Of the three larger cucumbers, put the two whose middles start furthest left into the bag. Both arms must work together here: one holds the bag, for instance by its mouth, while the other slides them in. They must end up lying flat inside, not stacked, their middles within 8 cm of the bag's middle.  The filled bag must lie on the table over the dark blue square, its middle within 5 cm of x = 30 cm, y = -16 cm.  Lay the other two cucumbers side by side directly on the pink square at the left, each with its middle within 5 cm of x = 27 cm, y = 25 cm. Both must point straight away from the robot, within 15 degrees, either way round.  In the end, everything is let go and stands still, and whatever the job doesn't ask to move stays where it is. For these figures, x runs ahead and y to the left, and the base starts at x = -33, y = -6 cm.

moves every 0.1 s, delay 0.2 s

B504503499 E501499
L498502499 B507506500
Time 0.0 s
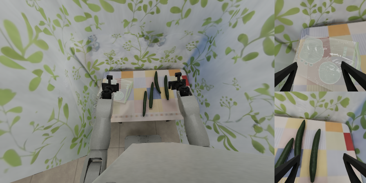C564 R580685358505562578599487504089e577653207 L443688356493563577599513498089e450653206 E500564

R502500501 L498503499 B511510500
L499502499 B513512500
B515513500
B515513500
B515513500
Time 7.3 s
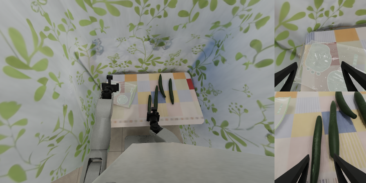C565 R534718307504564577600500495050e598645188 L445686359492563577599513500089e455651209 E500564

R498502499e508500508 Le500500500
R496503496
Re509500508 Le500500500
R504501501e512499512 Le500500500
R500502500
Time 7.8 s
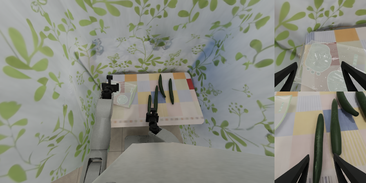C565 R532718305504564577600500494050e600645190 L445686359492563577599513500089e455651209 E500564

R502502501e505500505 Le500500500
R499503498e501500501
R498502498e505500505 Le500500500
hold
R502500502
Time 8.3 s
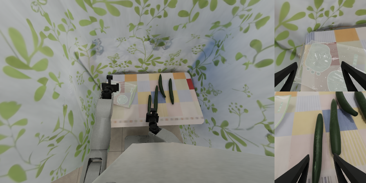C565 R531719304504564577600500494050e602645193 L445686359492563577599513500089e455651209 E500564

R504500502
R503500501
hold
hold
hold
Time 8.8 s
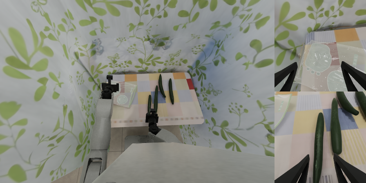C565 R531719304504564577600500495050e603645194 L445686359492563577599513500089e455651209 E500564

hold
R497513506500501501500
R494526512500502501500
R493533516e465510506
R489529519500502502500e461510506
R491526516
R491525511
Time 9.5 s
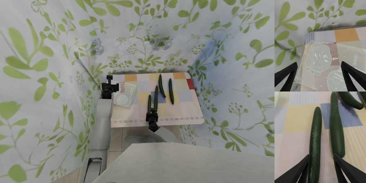C565 R533730309507564576600499491050e597647197 L445686359492563577599513500089e455651209 E500564

R497517511
R498510509
R497505504501499500460e489502499
R496501502501499501460e491501496
R496500499500501500466
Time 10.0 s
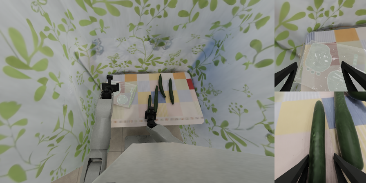C565 R531739314506564577600500491042e589649201 L445686359492563577599513500089e455651209 E500564

R496500497500500500471
R495500498500500500471
R496500498500500500471
R496485498
R497469499
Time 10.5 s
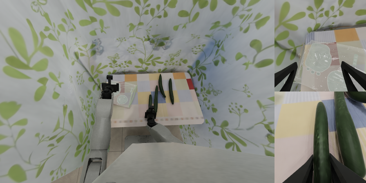C565 R532739316507564577600500491031e588650200 L445686359492563577599513500089e455651209 E500564

R507454502501499501490
R517448505
R536466508501498499490e525492483
R544485511501496499490e524493489
R541497506500495499490
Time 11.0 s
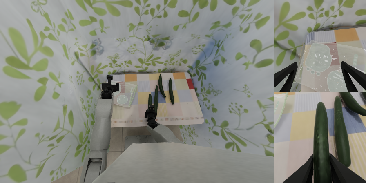C565 R532723314504565576600502493031e594648195 L445686359492563577599513500089e455651209 E500564

R527501501500497499490
R527499504500497499490
R532498508501496500490
R536497510501496500490
R537496510
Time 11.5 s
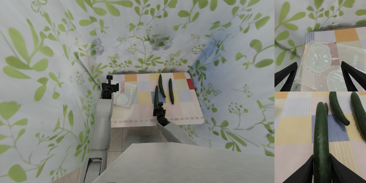C565 R547721317501565576600500498031e603645193 L445686359492563577599513500089e455651209 E500564

R536496510501498498490
R533497509501496500490
R535497509501495500490
R533497509501498499490
R536497510501498498490
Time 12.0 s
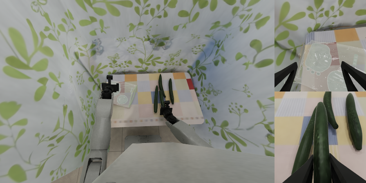C565 R561722320494565576600502507031e615641195 L445686359492563577599513500089e455651209 E500564

R534497509501496500490
R538497510501495500490e520490503
R534496510e513493502
R535497509501499498490
R530499507500496500490
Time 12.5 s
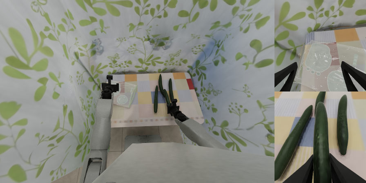C565 R578721325489565575599502512031e625636197 L445686359492563577599513500089e455651209 E500564

R537499509501495500490
R535496511502498498490
R537493514502499498490
R534494513501497500490
R538495512501496500490
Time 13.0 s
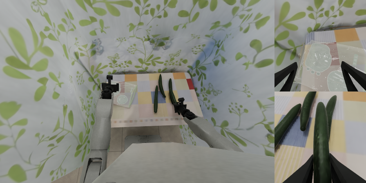C565 R592722327486565575598501518031e633631199 L445686359492563577599513500089e455651209 E500564

R533495511501498498490
R535494513502498498490
R535494513502496500490
R538495513501496500490
R535494512e508494506
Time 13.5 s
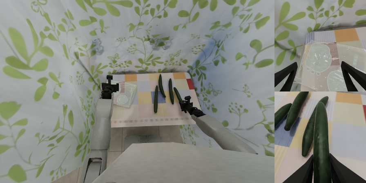C565 R606723330481565574597501524031e639627202 L445686359492563577599513500089e455651209 E500564

R529495513502499499490e503498507
R521501509
R517504506501497500490
R516503506
R513500508
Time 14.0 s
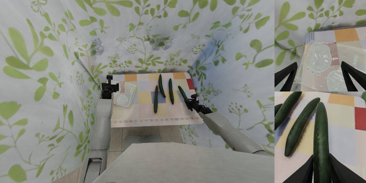C565 R619723334478565573596501528031e642625206 L445686359492563577599513500089e455651209 E500564

R510498508
R506499507
R503501505
R501503505
R500504505
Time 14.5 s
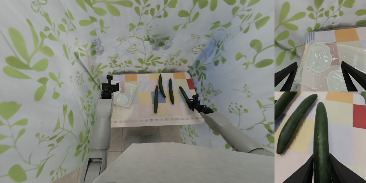C565 R624726334477565573596501529031e642626208 L445686359492563577599513500089e455651209 E500564

R499503505
R498500505
R499497505
R500496505
R501495505
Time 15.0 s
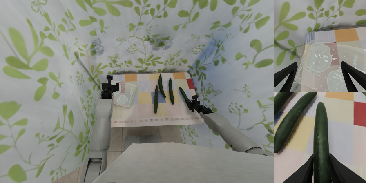C565 R624729334477565573596501529031e640627209 L445686359492563577599513500089e455651209 E500564

R501495505
R501496504
R501497503
R501498502
hold
hold
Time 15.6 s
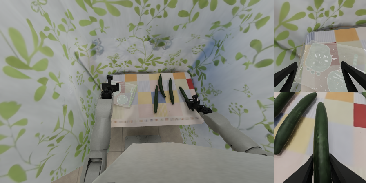C565 R624728335477564573596501529031e640627209 L445686359492563577599513500089e455651209 E500564

hold
R500509500 L502503496500499496500
R500519500 L505506492499497492500
R498528500 L509510486499495487500
R496532498 L515515481498494483500
R495526498 L517517478497493481500
R497517499 L516516479498493481500
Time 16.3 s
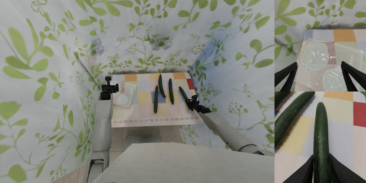C565 R625734336478563574596500529031e637630212 L446688357496565576600501505089e459651207 E500564

R498506501500499500514 L515515479498493481500e518499485
R498504499499499500514 L515516479498493481500e512498484
R502493492499500500513 L512516478498494482500
R504484484 L509515479498493482500
R504476478 L512513482498494484500
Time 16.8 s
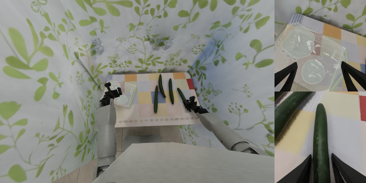C565 R623738337476563574595501530042e634632214 L453695347509565575593467517089e470651201 E500564

R506477470 L514511485498495486500e499498487
R503477467 L512510486498496487500e489499486
R500489475 L501508489499498494500
R486499481500502499500e497500481 L495509490499497495500
R475503485502506500500e485509480 L504508490499496491500e492499490
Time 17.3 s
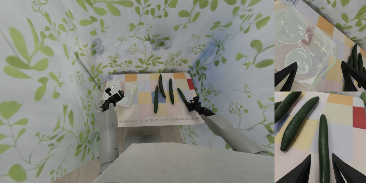C565 R623723330476562575595501531043e642625204 L460699341520562575579444525089e474650195 E500564

R457502484503506502500 L509509487499496488500e490499487
R463509481500502502500 L506509488499498493500
R469509482500503501500 L499510488498497494500
R469506486501505500500 L503509490499496491500e492499490
R465503488503505500500 L508510488499495488500e490498489
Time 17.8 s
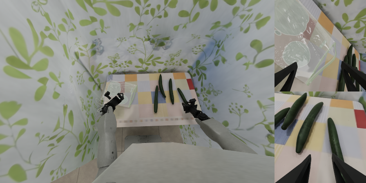C565 R611721326481558580597500523043e639627196 L460703336524560576570435530089e472649191 E500564

R468504489501503502500 L506510488498498493500
R467507485500503502500 L499512488498497494500
R467506485501504500500 L503510490499496490500e494499492
R462506485502505500500 L508511489499495488500e492498491
R467506487501503502500e475512487 L505510489498498493500
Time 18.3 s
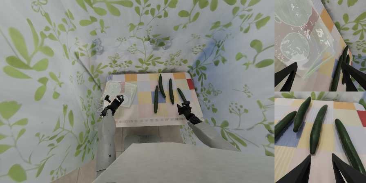C565 R599720323488553584599499515043e631631191 L462706332529557577556425535089e470649187 E500564

R466507486501503502500e473512487 L501512489498497493493
R467507486502505500500 L503512490499496490493
R462506487502506500500 L506513489499495489500e495499493
R467506488501503502500 L507512489498497492500e489498492
R466506488501503502507 L505513489498498493490
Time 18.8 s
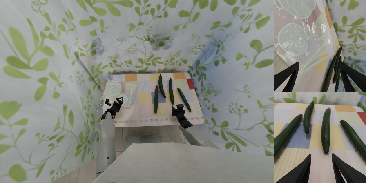C565 R585720319496548588600497506043e621636186 L464710328533552579539416538082e470648185 E500564

R467507487502504500507 L498514490499496491490
R463507487502505500500 L504516489499496489495
R467507488501503501500 L506513491498497492500e494499496
R466508488501503502500 L508512491498497491489e492499496
R467507489502504500500 L505514490499497491489
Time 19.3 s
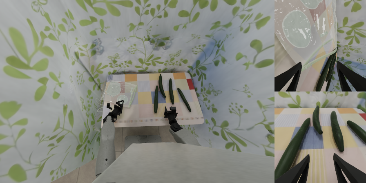C565 R569720316501542591600499499049e609640183 L467717324536547580523412541071e469648183 E500564

R467508488502505500500 L499516491499496491495
R469507489500503501500e471506494 L501515491498497493500
R471506490500502501506 L504510494499497493492
R479506491500503500506 L506508495499498493492e493500499
R483506492500502500500 L505507496500498493500e490500499
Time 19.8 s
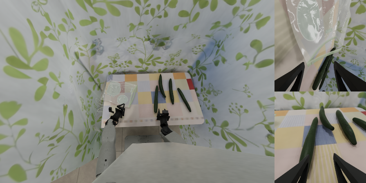C565 R555721312506538592600501493050e597643180 L469724320539544581508411544058e468648182 E500564

R484507492500501500500 L500507495500499496500
R487505493 L495507496499498498500
R487505493499501500500 L499504498499498497500
R491505494e499501502 L501502499e495500500
R494505495 Le491500499
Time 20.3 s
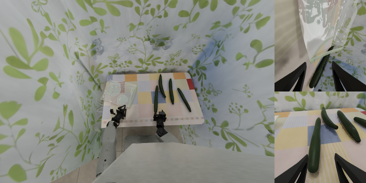C565 R550722310510536593599501489054e591644180 L471726318540540582499410544052e467648182 E500564

R497504496e509500505 Le494500500
R498504496 L497502499
R501504497e510500506 L498502499e498500500
R499504497e512500508 L499502499e498500500
R496505496500500500500 L499502499500499498500
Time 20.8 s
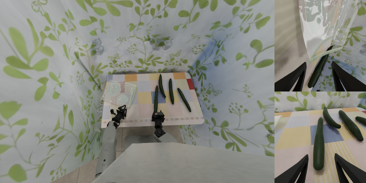C565 R547722309510536593599501489054e592645181 L472726318541539582497410544052e465648182 E500564

R500504497e509501507 Le499500501
R499505496e513500509 Le499500500
R496505496 L500502499
R500504498e508500507 Le498500500
R500504497e511500509 Le498500500
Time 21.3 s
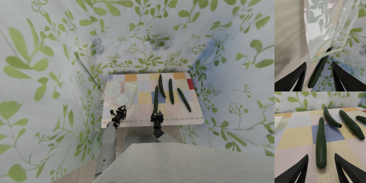C565 R545722308510535593599502488054e596645185 L471727317540539583495411544052e465648182 E500564

R499504496 L501501499500500499500
R501504497
R501504497e497500497
R500504496
R501505496
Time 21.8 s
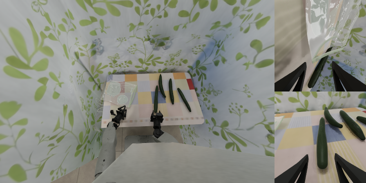C565 R544722308510535593599502488054e599645188 L472728317540539583494411545052e465648182 E500564

R497505495
R497504495
R499502498
R499502499
hold
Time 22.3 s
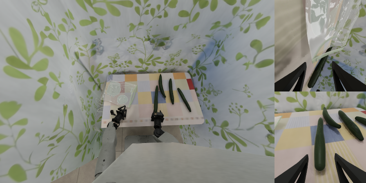C565 R546722309511535593599501487054e598645188 L472727317541539583494411544052e465648182 E500564

hold
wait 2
R500512508 L501504512
R500523516500501500500 L502509523
R501528521 L507509530
R499521530e474510524 L510506532
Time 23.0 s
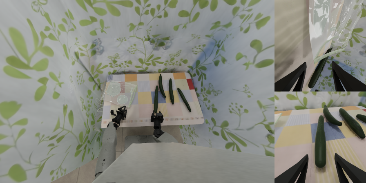C565 R545727308511536593599500488054e596646189 L472730318541539582494411546052e465648184 E500564

R501517529e476508523 L509504523
R501517524 L506504515
R499513516 L504503507
R501508513 L502503501e494500502
R501503507501500500460 L501500500500500500460e493500500
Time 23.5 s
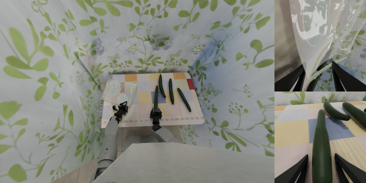C565 R546738319512536593599500487054e587649198 L474732329541538583494410544052e465650195 E500564

R500500504501500500460 L500500500500501500460
R502500502500501500461 L494500501500500500464
R502500502500501500465 L496507497497500502477
R501500502500500500465 L497508496497500501478
R501500502500500500465 L498508495497500501478
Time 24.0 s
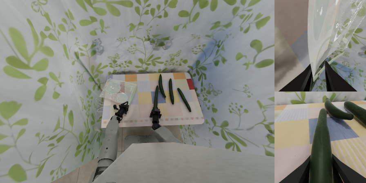C565 R545739320511535593599501488037e586650200 L476730331542535584493409541024e463650196 E500564

R501500502 L498507495
R501489502 L499507496
R501478502 L499507496
R503467497 L501507494498502501490
R507460494502498500490 L504507492498504501490
R510463492502498500490 L506506492498505500490
R516476482502493499490 L510505490499508499490
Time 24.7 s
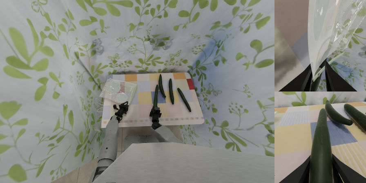C565 R544731321511537592599502488037e590649197 L476730331542535584493409541024e463650196 E500564

R521486474502489499490 L518505487500512498490
R523491471501487499490e541482475 L523504485499514498490
R526494469501488499490e540480476 L523505485499515499490
R524493468501488500490 L525505484499515499490
R521493467501487500490 L526505483499516499490
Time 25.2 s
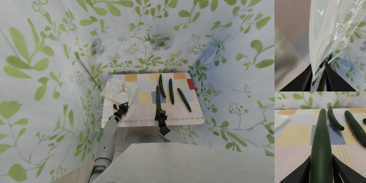C565 R552723310497537593600501503037e606642187 L478730329551533579497409540023e458650197 E500564

R515492482502492500490 L518506486499511500490e484499504
R517493483502493500490 L518507486499511500490e482499505
R516491479502490501490 L518507484499513500490
R516490471502487501490 L519506483499515500490
R518495480502493499490 L515506486499511501490
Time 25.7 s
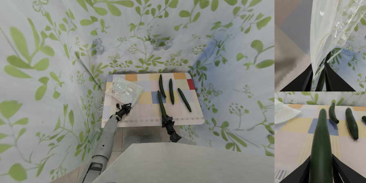C565 R560723298481538591598501519037e622634181 L486730326564530570501408539022e451650199 E500564

R517499478501490499490 L520505484499513500490e483498509
R512496476501485501490 L527505480500517499490e479497514
R508492485502488501490 L519505483499514500490
R517495487502491499490e519485500 L507504490500510501490
R513496487502490500490 L511504488500511500490
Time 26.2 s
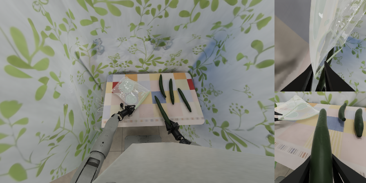C565 R566722285462538584592502540037e634625180 L495730321577528557506407537021e444649204 E500564

R506495485502488501490 L516504486500512500490e482497515
R507496491502492500490 L513503489500509500490e482496513
R508496493502494500490 L506502492500506501490
R504495494502494501490 L501502495500504501490
R503495493501494501490 L503502494500504501490
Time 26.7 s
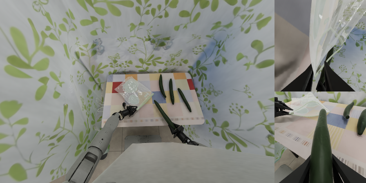C565 R572723279451538578585501553037e642619181 L499730318584527547510407534021e438648209 E500564

R504496494501495501490 L504502494500504500490e487496508
R504496495502495501490 L505502493499504500490e485496509
R503496494502495501490 L502502494500504501490
R503496495501495501490 L501502496500503501490
R502495498501497501490 L502502495
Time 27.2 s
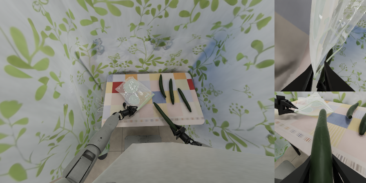C565 R575723275445538574580501559037e645617182 L500730318585526545511407534021e434647212 E500564

R501495501 L502502495e495499503
R498494502 L503502495e495499503
R498494502 L502501496
R498494502 L502501497
R498494502 L502501497
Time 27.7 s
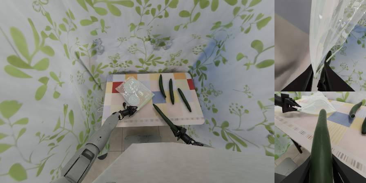C565 R575723273442539572578501563037e646615182 L500730317586527544512407533021e433647213 E500564

R498496502 L501501497
R500498501 L502501497
L501501498
L501501498
L501501498
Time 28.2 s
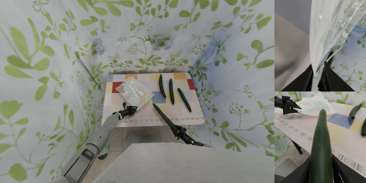C565 R575722274441537572578501563037e646616183 L500731317586527544512407533021e433647213 E500564

L501501498
L501501498
R494501509 L501501498
R488501519500498500490 L501501498
R483502530 L501501498
R478501535501498500490 L501501499
R477502534500498500490
R477503533500497500490
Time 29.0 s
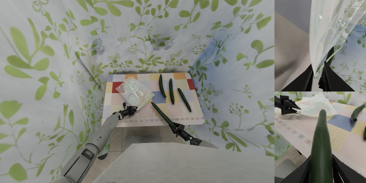C565 R572723281440538571576501564037e644618186 L500731317586527544512407534021e432647213 E500564

R478504533 L501501498
R478503533500498500490
R477502533500497500490
R477502534
R479502535500498500490
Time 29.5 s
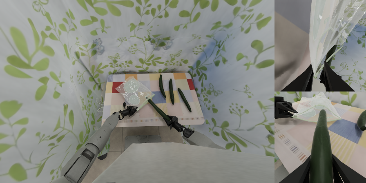C565 R561725296437539567573501568037e637627194 L500731317586527544512407534021e432647213 E500564

R476503534
R475503533500498500490e475519519
R475504531
R472504529501499502490
R472505530
